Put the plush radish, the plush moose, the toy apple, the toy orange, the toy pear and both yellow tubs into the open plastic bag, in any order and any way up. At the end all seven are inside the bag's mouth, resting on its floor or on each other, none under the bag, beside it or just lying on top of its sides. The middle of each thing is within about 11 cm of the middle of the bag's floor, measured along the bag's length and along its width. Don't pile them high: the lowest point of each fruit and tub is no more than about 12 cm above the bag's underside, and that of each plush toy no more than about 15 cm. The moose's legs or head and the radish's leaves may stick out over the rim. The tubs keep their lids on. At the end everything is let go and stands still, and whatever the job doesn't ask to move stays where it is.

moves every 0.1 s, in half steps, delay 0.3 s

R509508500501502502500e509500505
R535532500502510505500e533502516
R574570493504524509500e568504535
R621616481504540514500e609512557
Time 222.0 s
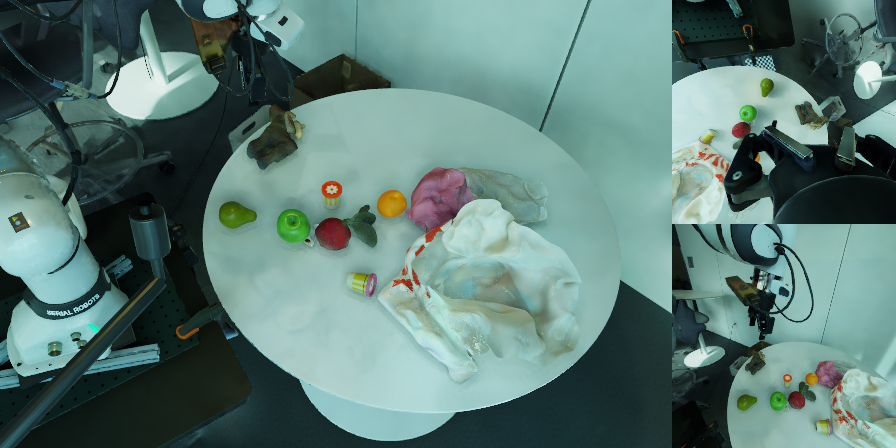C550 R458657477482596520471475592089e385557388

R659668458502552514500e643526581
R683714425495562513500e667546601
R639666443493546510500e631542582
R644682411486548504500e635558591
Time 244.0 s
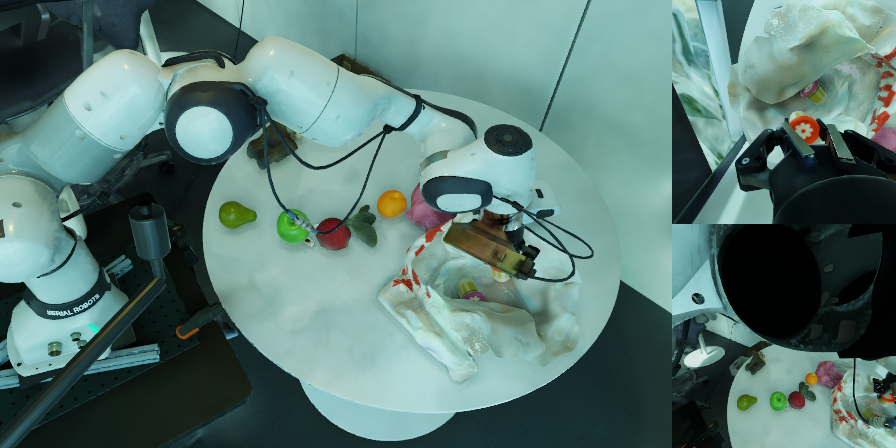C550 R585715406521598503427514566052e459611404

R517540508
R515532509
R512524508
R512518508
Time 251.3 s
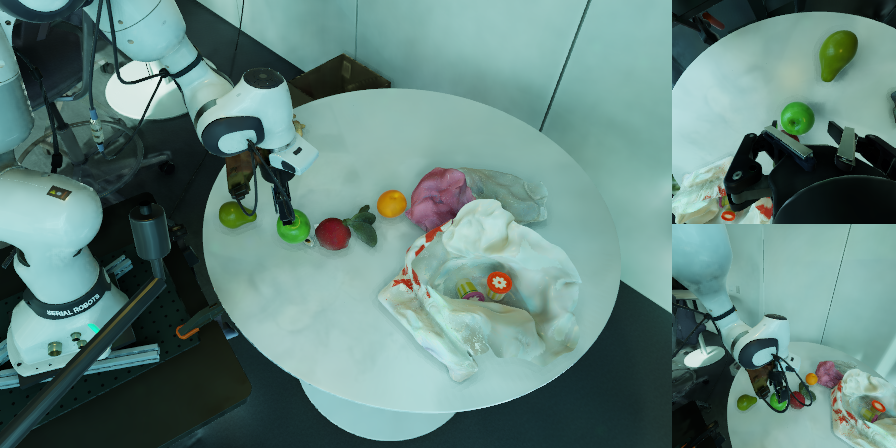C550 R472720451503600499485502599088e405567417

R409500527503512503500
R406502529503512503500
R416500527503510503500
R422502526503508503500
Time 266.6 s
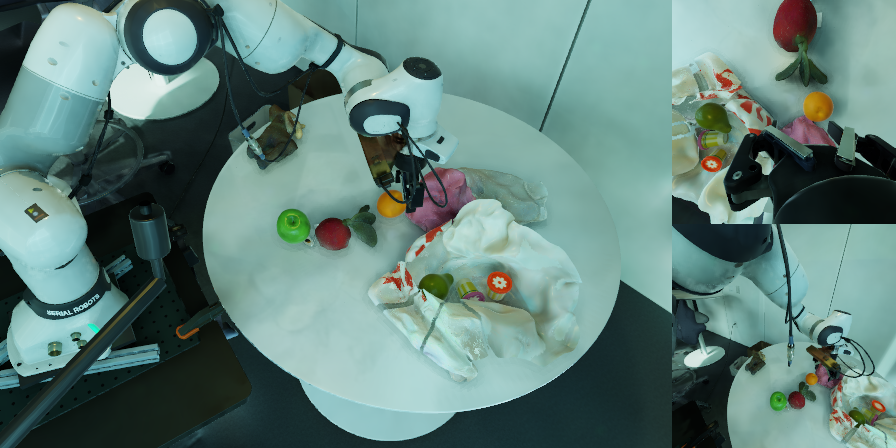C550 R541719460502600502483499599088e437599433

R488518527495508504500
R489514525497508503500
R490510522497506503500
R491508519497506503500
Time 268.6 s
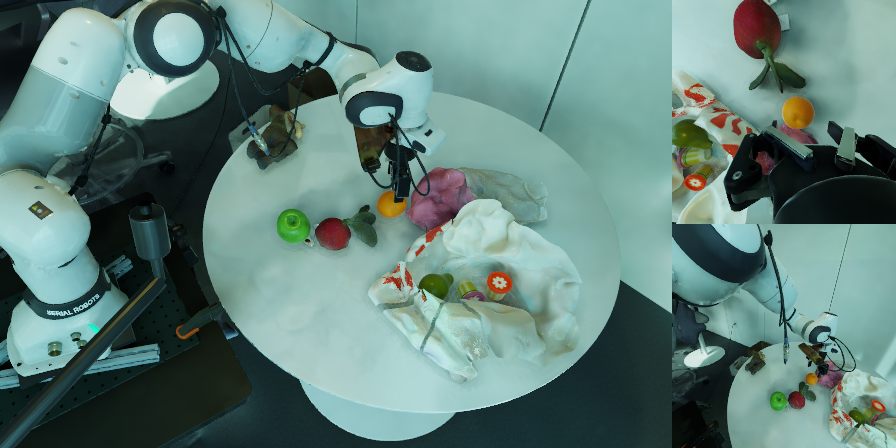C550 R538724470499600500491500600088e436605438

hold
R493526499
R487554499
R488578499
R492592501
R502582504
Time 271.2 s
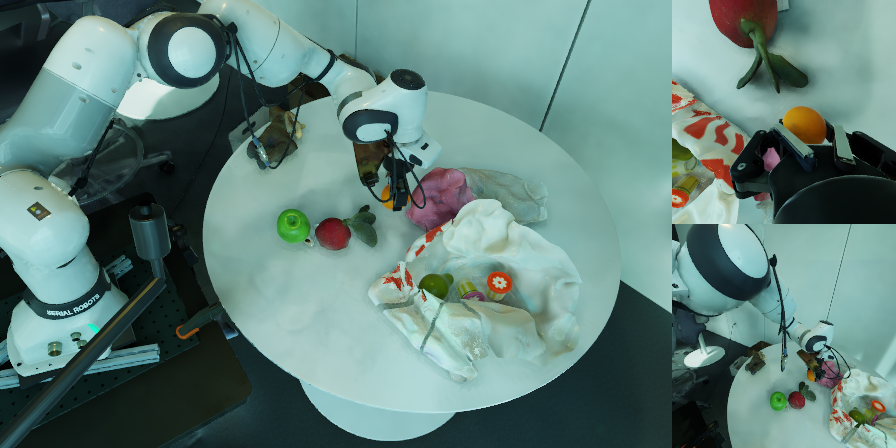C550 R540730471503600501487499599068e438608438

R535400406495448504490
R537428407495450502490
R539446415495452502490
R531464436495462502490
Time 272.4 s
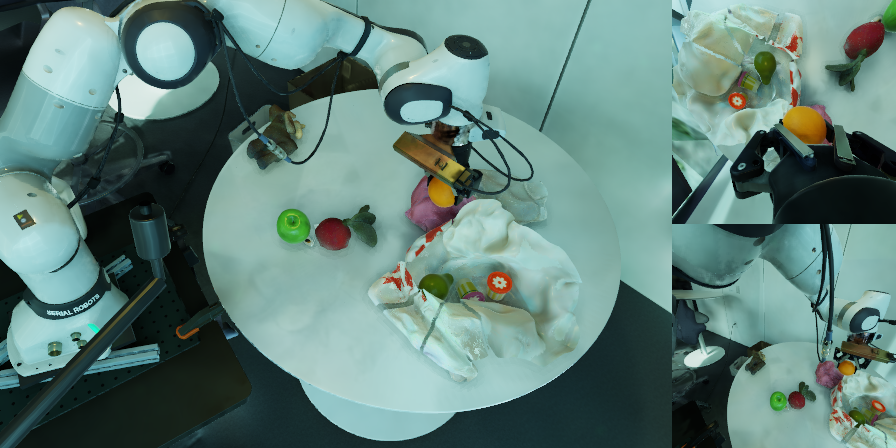C550 R561698440507600502429503571068e444595420

R557544435493464503490
R552566444493466503490
R547582453493468503490
R540596462494470501490
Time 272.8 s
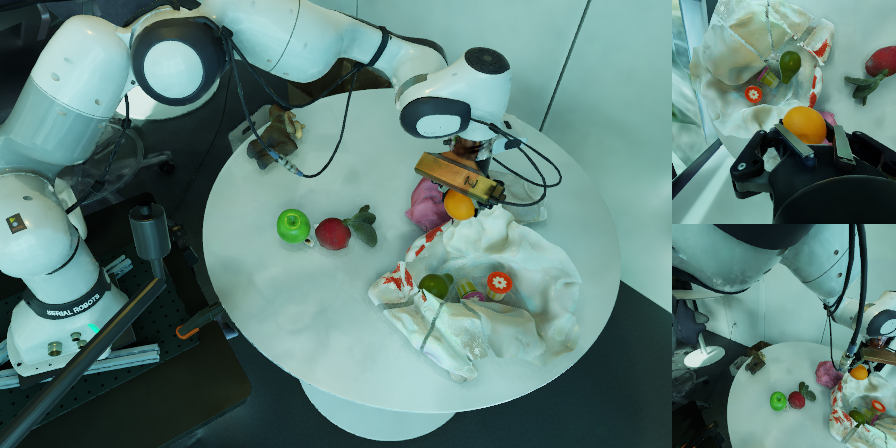C550 R568698430508600503418505557068e449598415

R533582476494478501490
R526586489496486500490
R521592497496490500490
R517600503497494499490
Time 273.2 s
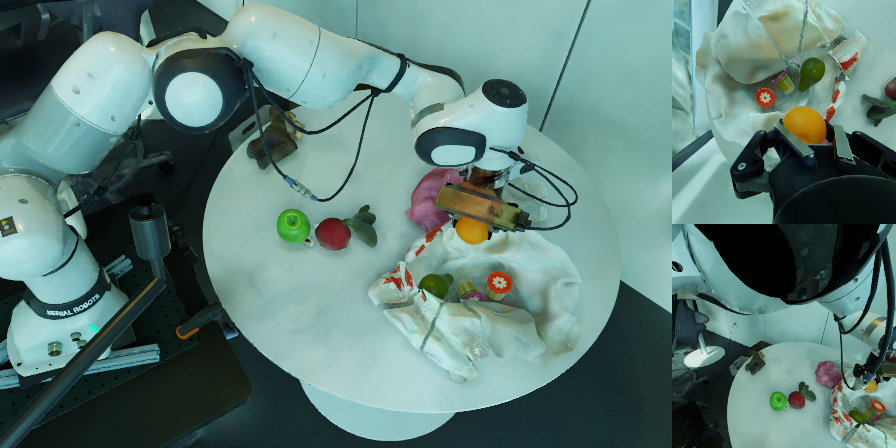C550 R573709422507600503410505544068e454606412

R515590504497496497490
R514586502
R512574503
R512566503
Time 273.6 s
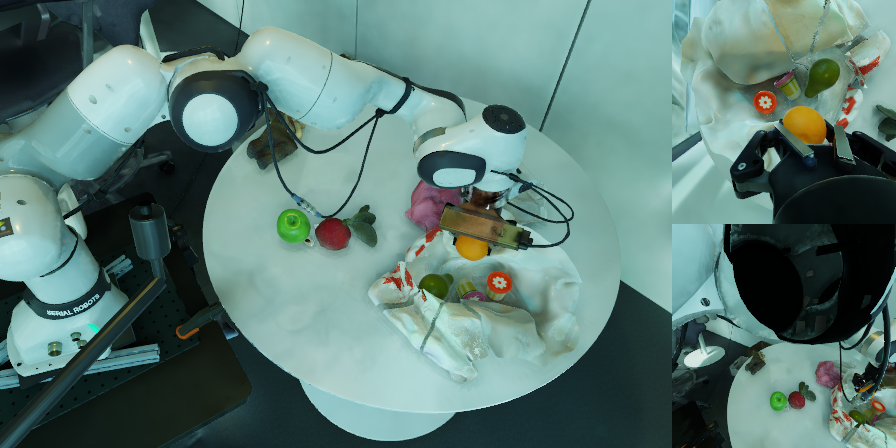C550 R574720422507600502409505541068e457613411

R512558503
R511550504
R511544506
R510540507
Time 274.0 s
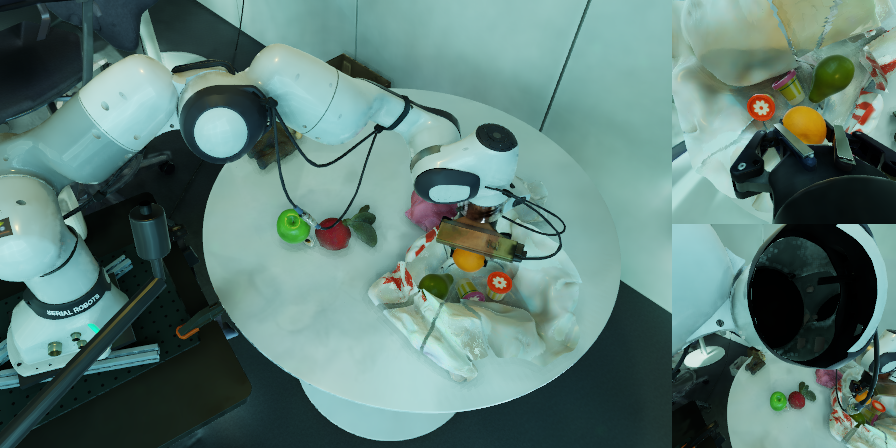C550 R574729421507600501409506540068e459618412

R510538507
R510538507
R507540506
R507538506
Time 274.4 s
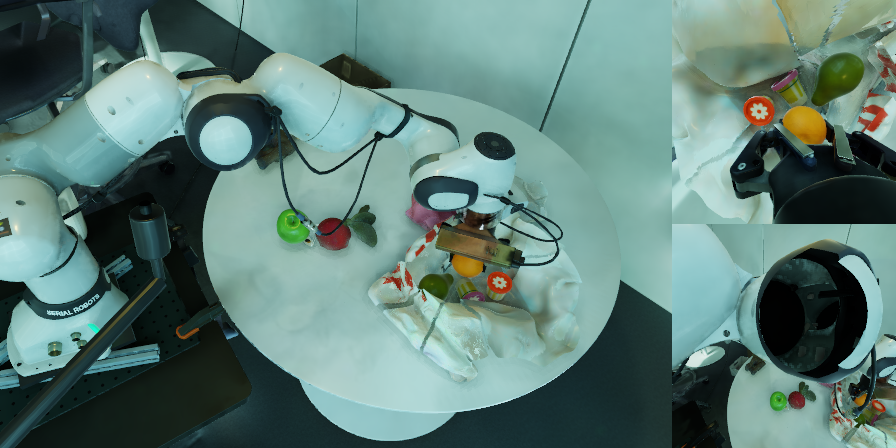C550 R575732421507600501408506540068e460621411

R507532506
R507526506
R507520506
R507518506
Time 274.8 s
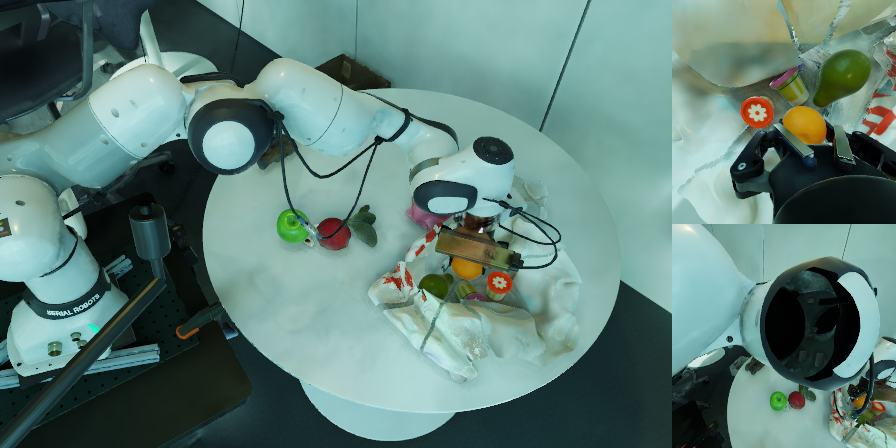C550 R575735421507600501408506540068e460622411

R506516504
R504512500
R502506499
R501502497
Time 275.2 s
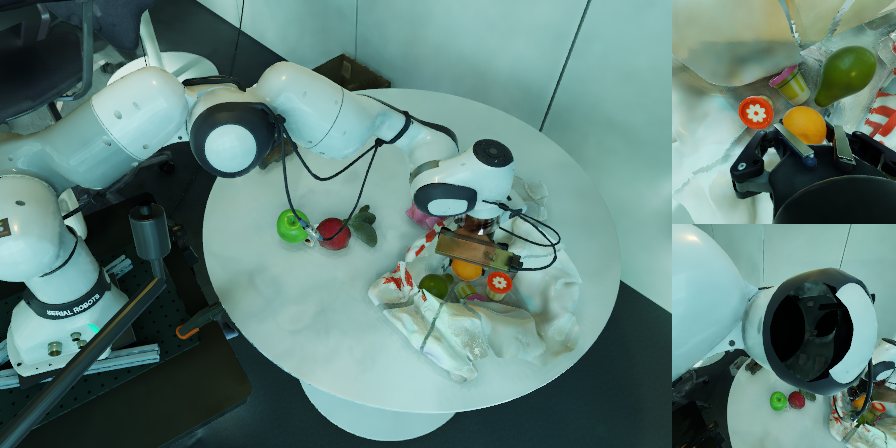C550 R575736422508600502409506540068e461624411

R501496497
R499496498
R499496498
R496498500
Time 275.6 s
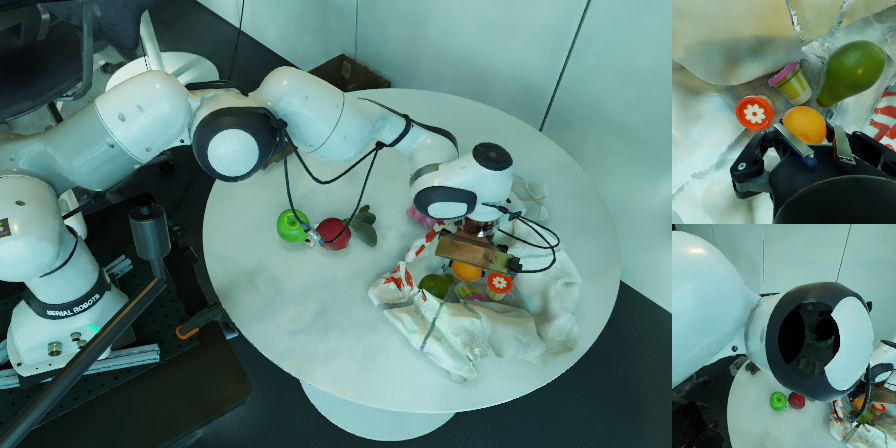C550 R576738422508600502409506540068e461626411

R496500500
R496500500
R496500500
R496500500
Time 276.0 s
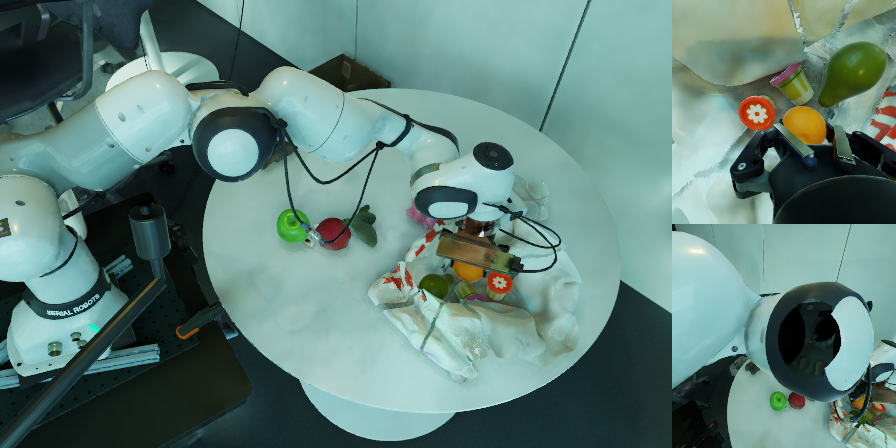C550 R576737422508600501409507540068e461626411

R496500500
R496500500
R496500500
R496500500
R496500500
R496500500
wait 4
R498496501501500502520
R498496501501500502520
R498496501501500502520
R498498501501500502513
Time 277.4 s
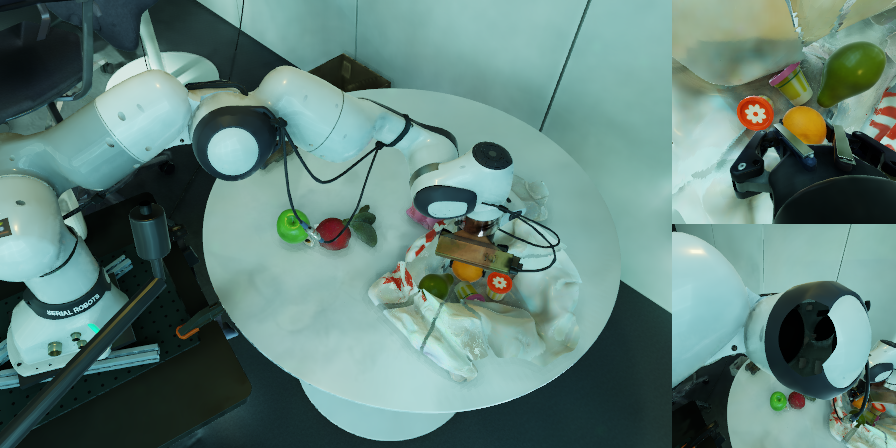C550 R576738422508600501409507540068e461626412

R497470499
R495442498
R483400501501502502500
R469370503501506502500
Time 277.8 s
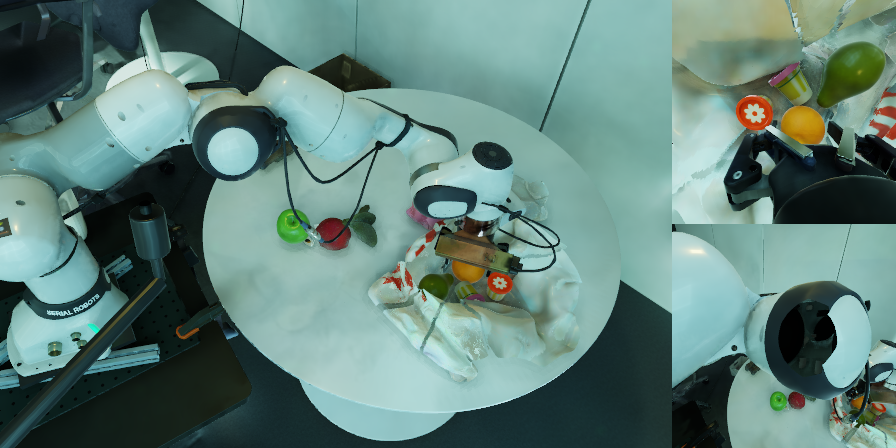C550 R576737422508600501408507540088e460624412

R429368512499512503500
R395378520500518504500
R374414526501522506500
R367444526501522506500
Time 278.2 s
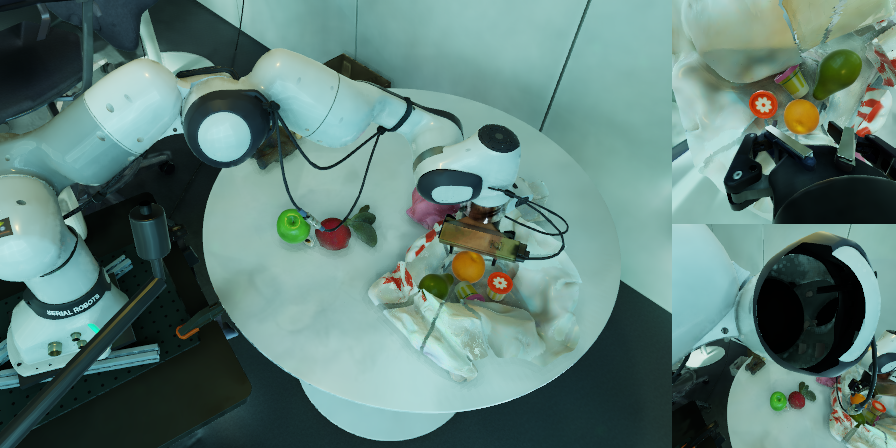C550 R575722423509600502409507542088e457615413

R374466521500524504500
R410482509498518501500
R416488509497518499500
R417490511497520497500
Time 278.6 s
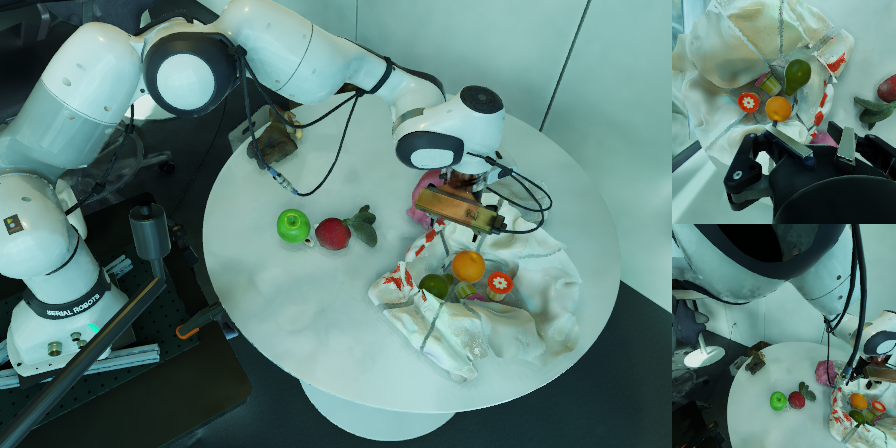C550 R559710428504600502414502551088e448598416

R410490514497522497500
R431488513498516495500
R428488515498518495500
R425490514498520495500
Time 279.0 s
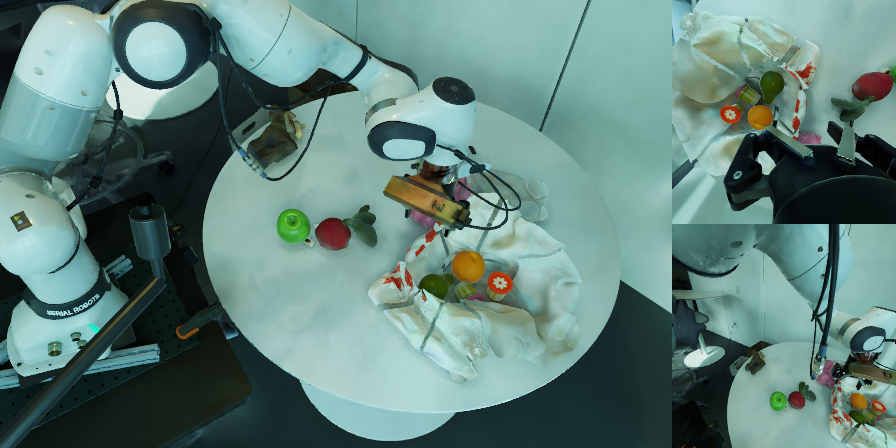C550 R547709430502600502419500559088e440589418

R415492516496524495500
R434492514496518495500
R431492518496518495500
R429494517498518495500
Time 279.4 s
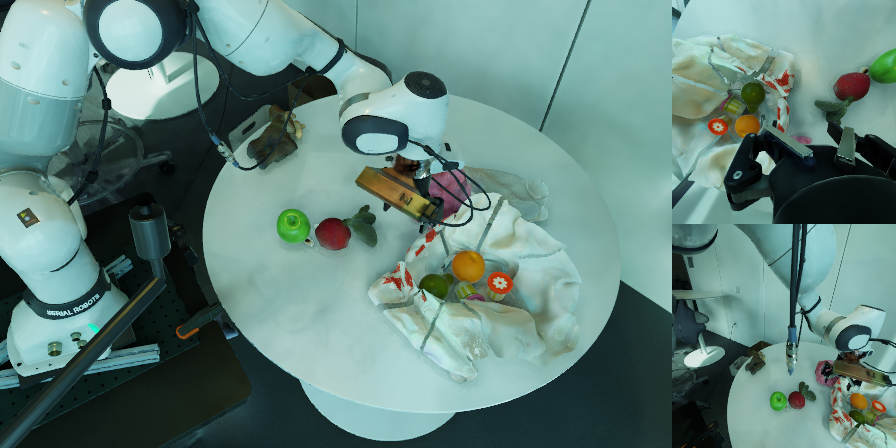C550 R535709433501600502426499567088e433583419

R420496518498522495500
R440496513498516495500
R437496515498518495500
R435496516498518495500
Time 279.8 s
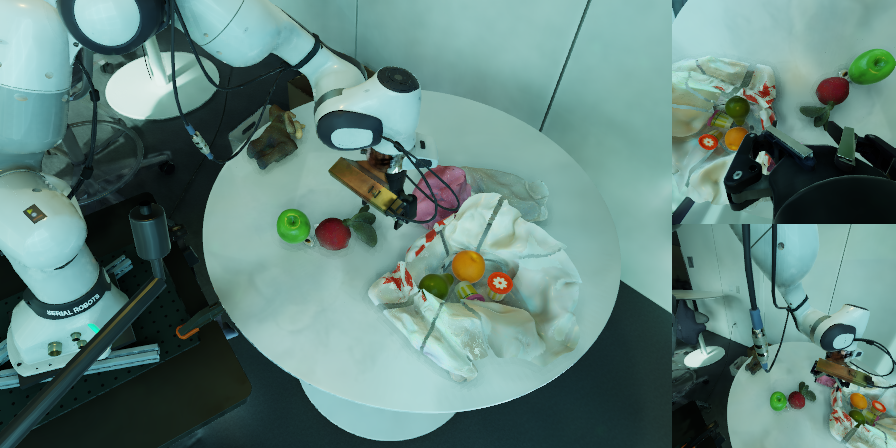C550 R524710437500600502433498574088e427578419

R426500520497522493500
R444498516497516493500
R439500521497516493500
R436500520498516495500
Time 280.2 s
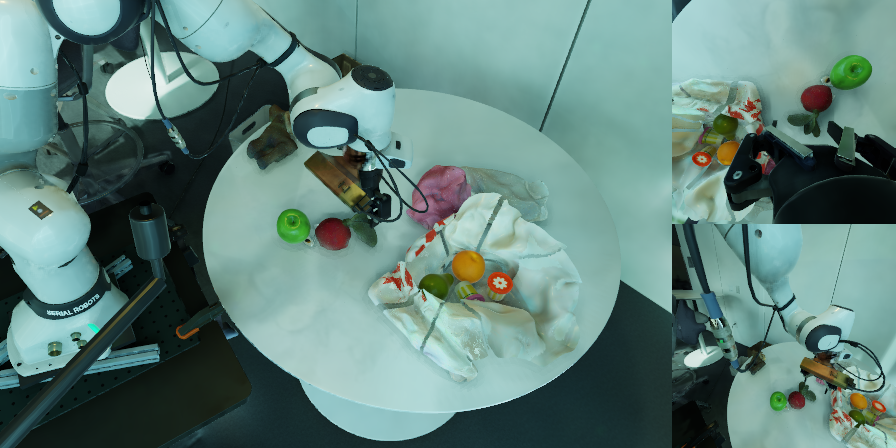C550 R512711440498600501440498580088e421574419

R428504521498518495500
R448500517499514492500
R445502520499514492500
R442504522499514492500
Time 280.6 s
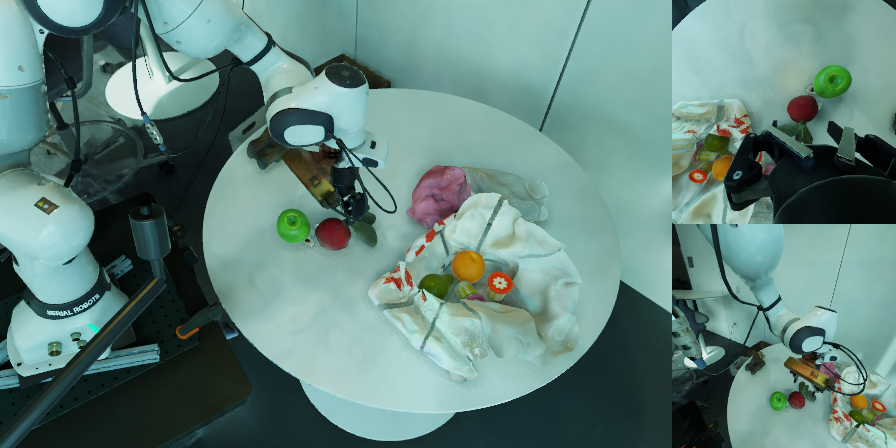C550 R501713443497600500448498585088e416571419

R438506523499514492500
R450504520499510492500
R460506518500508491500
R472506515501506493500
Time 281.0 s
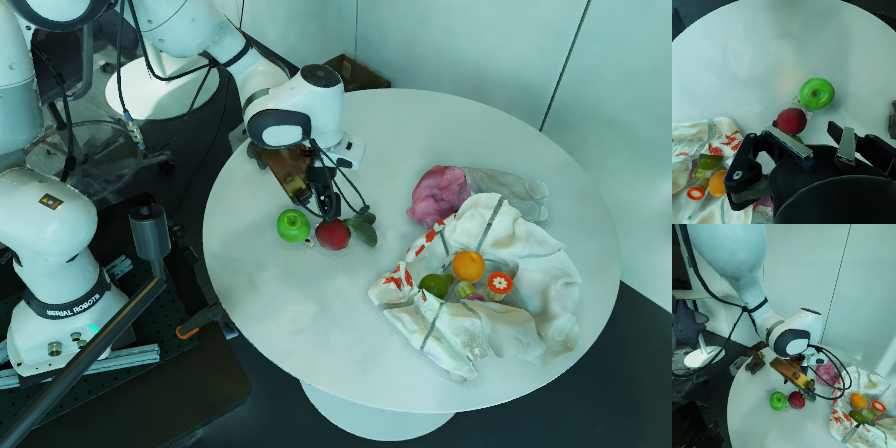C550 R490716446497600500455499589088e412569418

R478508514501506493500
R483508516501504493500
R488506518503504492500
R492504521503504492500
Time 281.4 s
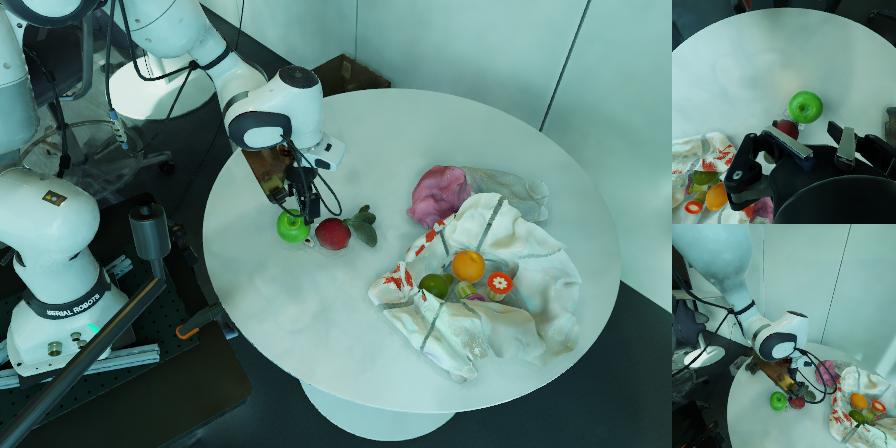C550 R482718447496600499458499591088e410568418

R496502521503502492500
R498502521503502492500
R498502521503502492500
R498502521503504492500
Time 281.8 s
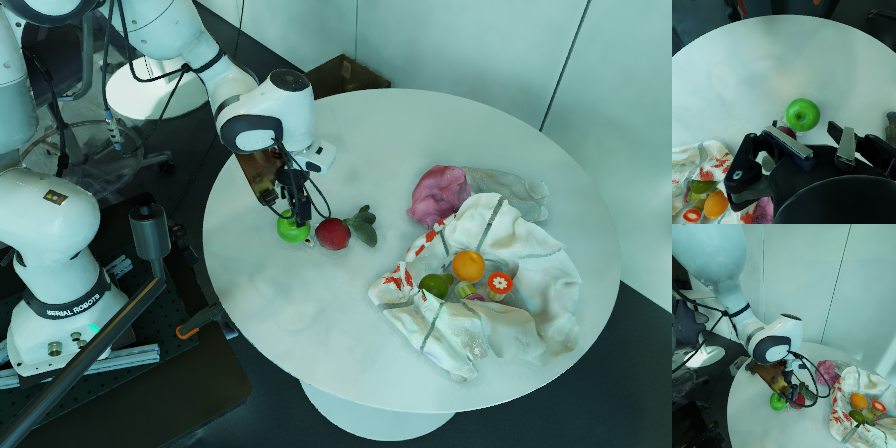C550 R478720448496600498460500591088e409568418

R502500519503502492500
R508498518503502492500
R512494517503502492500
R515494515503500492500
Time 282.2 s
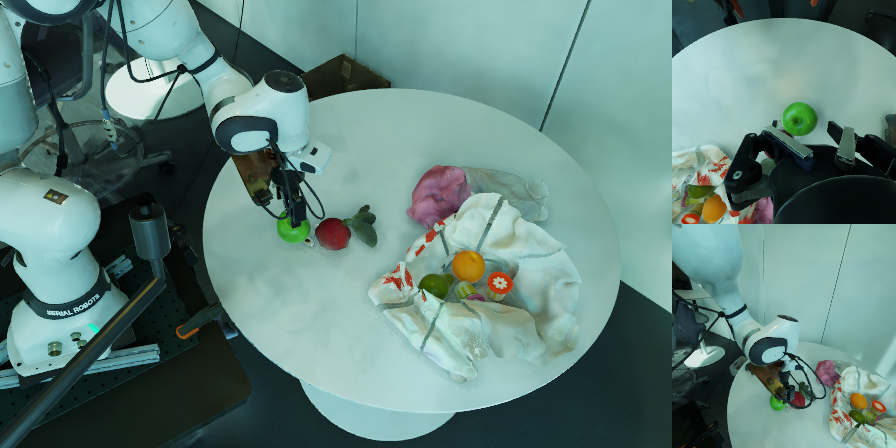C550 R476721449496600498460500592088e408568419

R515494515503500492500
R515494515503500492500
R512494512504500494500
R508496508
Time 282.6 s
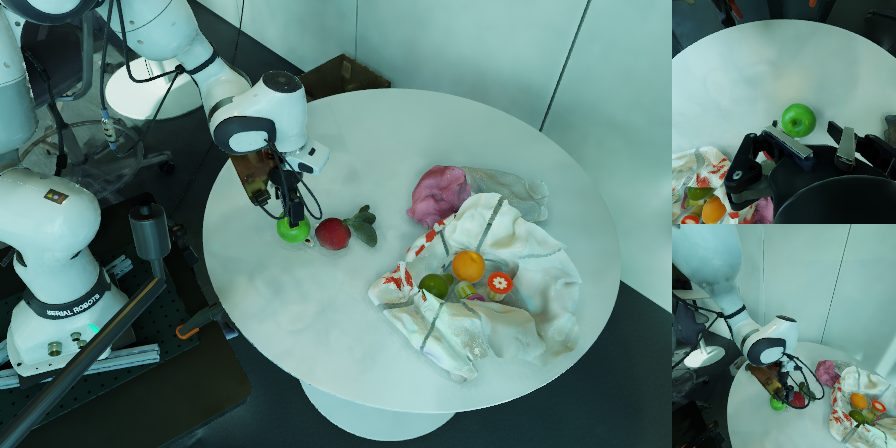C550 R476721449497600499461500592088e408568419

R504498505
hold
hold
hold
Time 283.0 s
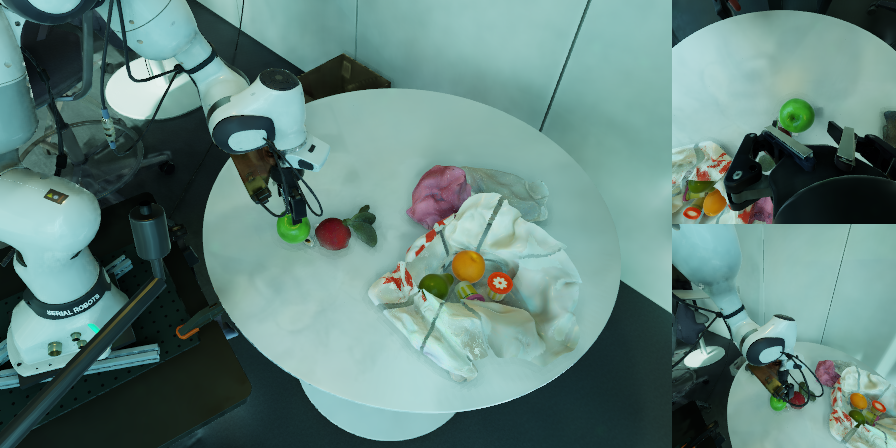C550 R477721451500600500460500592088e408568419

hold
hold
hold
hold
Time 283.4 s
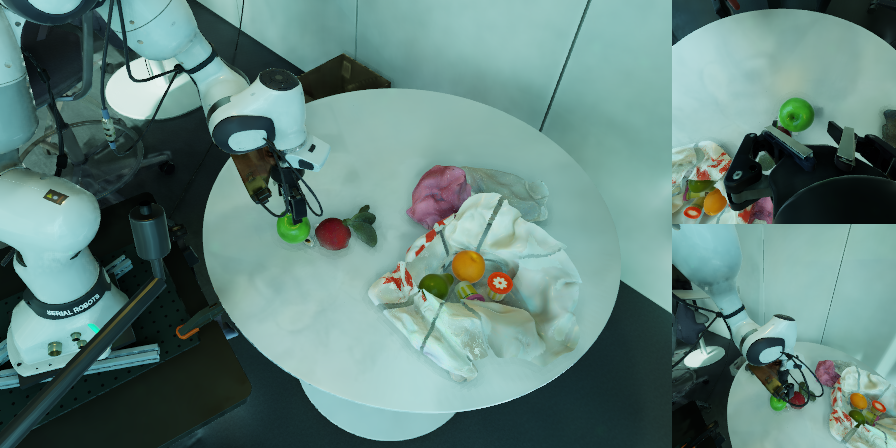C550 R477721451500600500461500592088e408568419

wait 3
R503528497
R507558497
R508582494
R514600492
R515594493493498499500
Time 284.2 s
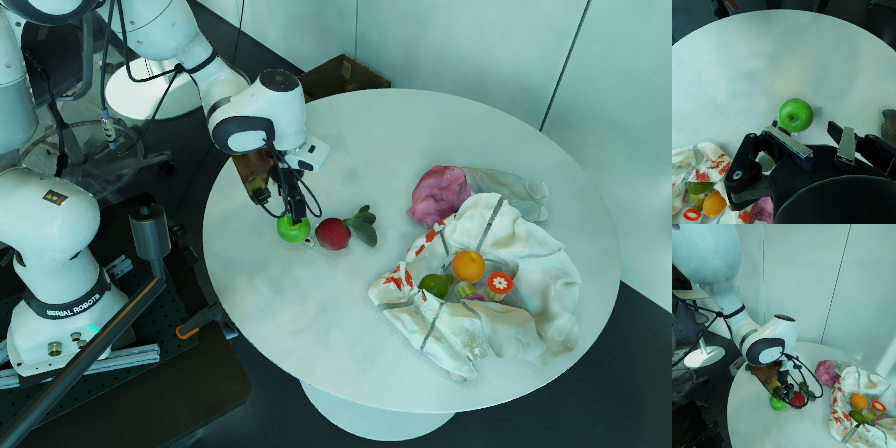C550 R477721451499600501462498592088e409569419

R519580498495498498500
R519554503495496498500
R520534504
R518520505
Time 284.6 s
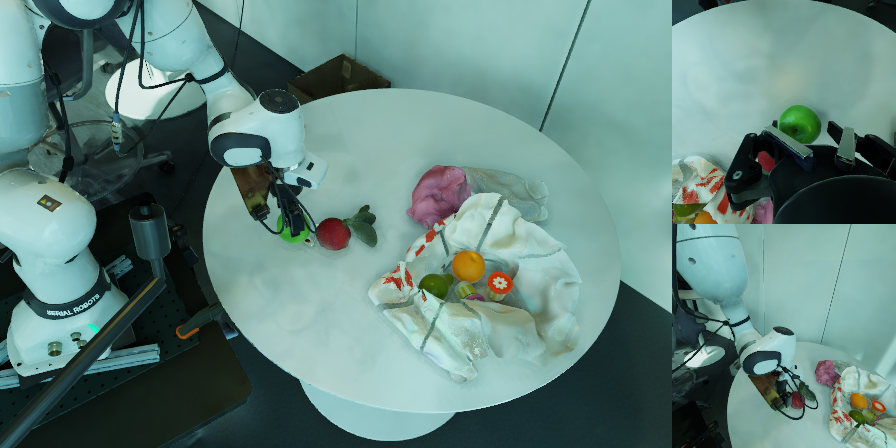C550 R476733450499600501462498593088e414574425

R515512504
R512510503
R512510501
R512510501499498498460
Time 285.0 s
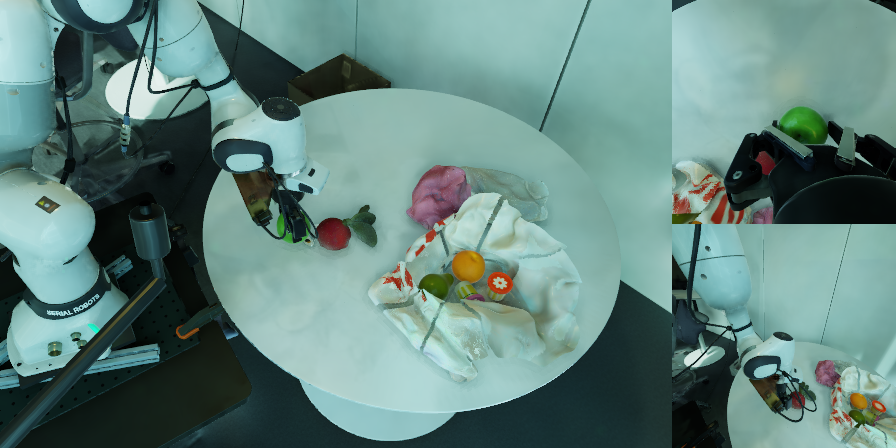C550 R476736450499600500462499592088e416577428

R509510500499500498460
R506506499500500500460
R502504499498500501460
R499506498498500501460
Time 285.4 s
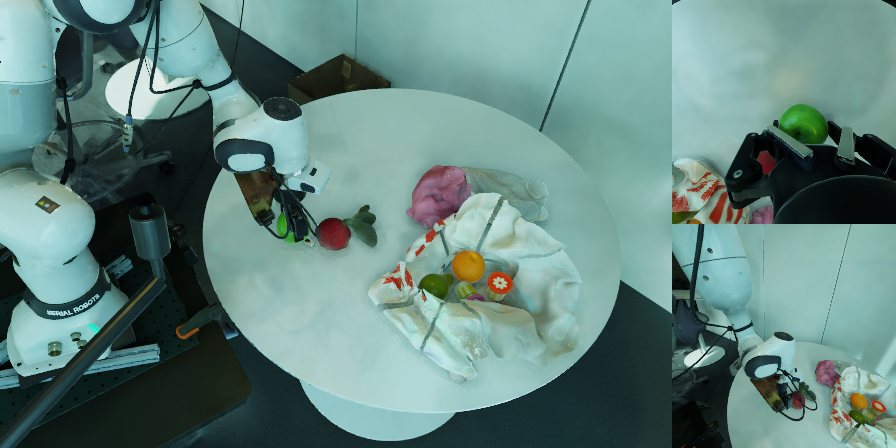C550 R478736450500600500461500592076e417577428

R499506498498500501460
R503478497498504501460
R507452497498506501490
R527412488498518501490
